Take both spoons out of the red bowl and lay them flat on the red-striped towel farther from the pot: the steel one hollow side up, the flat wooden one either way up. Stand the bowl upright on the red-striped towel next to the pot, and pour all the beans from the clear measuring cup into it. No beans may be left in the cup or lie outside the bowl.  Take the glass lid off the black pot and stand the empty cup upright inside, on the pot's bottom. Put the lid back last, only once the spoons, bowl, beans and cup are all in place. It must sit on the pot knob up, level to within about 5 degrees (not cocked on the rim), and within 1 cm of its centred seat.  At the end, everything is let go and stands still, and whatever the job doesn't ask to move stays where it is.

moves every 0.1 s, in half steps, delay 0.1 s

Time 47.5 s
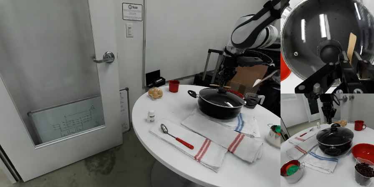C527 R616581427496600499408496462010e657449337

R438508424509480503491
R438510426509482503491
R439512428509482503491
R437516429509484503491
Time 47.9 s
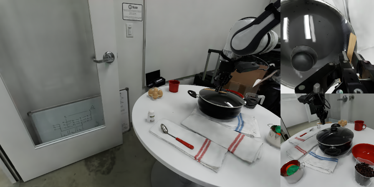C527 R606584417494600502411496454010e654448334

R439516428509484503491
R437520431509486503490
R437526431507486503491
R438530435506486501491e482506491
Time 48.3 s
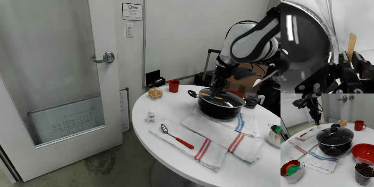C527 R595587408492600505415496448010e651448331

R438538437508486501491
R436542441508486501491
R436546441509486503491
R436550441507486503491
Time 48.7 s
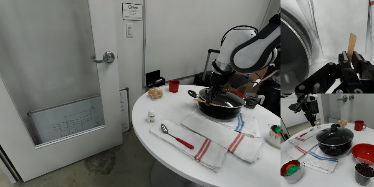C527 R586592398491599507418497443010e647450329

R437552443507486503491
R437554445509486503491
R436556449509486503491
R434560449509486503491
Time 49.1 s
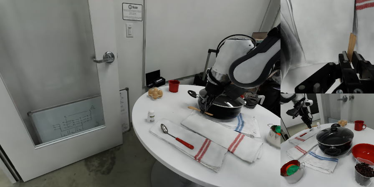C527 R577599389489599510422497438010e641454327

R432562454509486503491
R435566459509484503491
R442566466509484503491
R449562473509486503491
